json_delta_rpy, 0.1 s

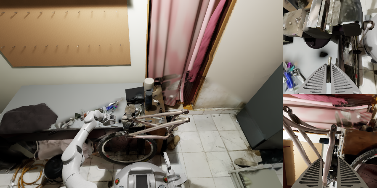R 348 -189 853, 99 15 0, 1 -11 -99, 42. L 696 238 800, 34 -29 -89, -94 -2 -35, 9. Camera -53 17 2009, 67 -3 -74, -5 -100 0

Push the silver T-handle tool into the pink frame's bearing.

{"left": {"position": {"x": -10.2, "y": 1.2, "z": 2.0}, "rotation": {"roll": -0.8, "pitch": 1.0, "yaw": 1.8}, "grip": 0.00}}
